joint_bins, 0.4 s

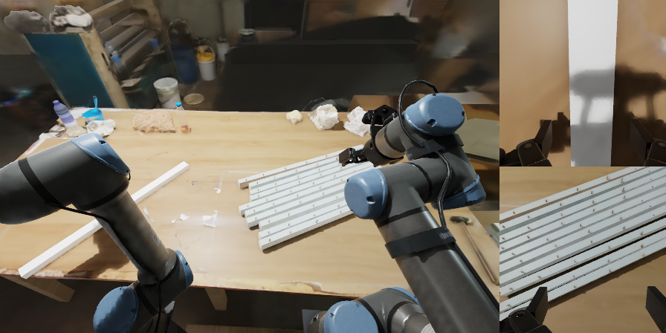R joints -71 -54 -112 -76 82 15, 379 -358 431, 49 1 -87, 2 -100 0, 88. L joints -43 -109 -114 -47 90 84, 453 599 45, 0 0 -100, -61 -79 0, 72. Camera -117 -63 913, 70 5 -71, 6 -100 -1

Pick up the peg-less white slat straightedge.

128 128 128 128 128 128 255 128 123 125 136 128 129 189
